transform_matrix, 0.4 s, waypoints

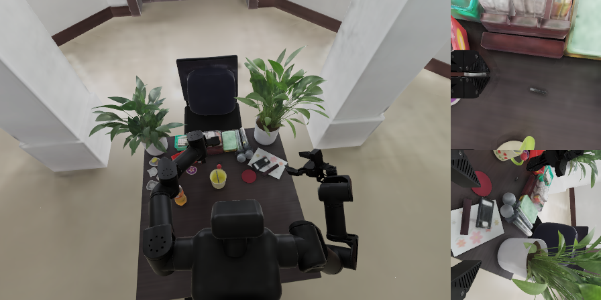R 478 -332 217, 63 52 -58, 63 -77 0, 108. L 593 146 33, 7 2 -100, -97 -24 -8, 5. Camera -106 32 1323, 51 -2 -86, -4 -100 0
right matrix: 0.448 0.632 0.632 0.478 0.366 -0.775 0.516 -0.332 0.815 0.000 -0.579 0.217; gripper: 0.108
left matrix: 0.242 -0.967 0.074 0.593 -0.970 -0.241 0.025 0.146 -0.006 -0.078 -0.997 0.033; gripper: 0.005

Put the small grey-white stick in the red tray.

right matrix: 0.449 0.632 0.632 0.478 0.366 -0.775 0.515 -0.332 0.815 0.000 -0.579 0.217
left matrix: 0.304 -0.953 -0.001 0.584 -0.948 -0.302 -0.099 0.130 0.094 0.031 -0.995 0.092; gripper: 0.000
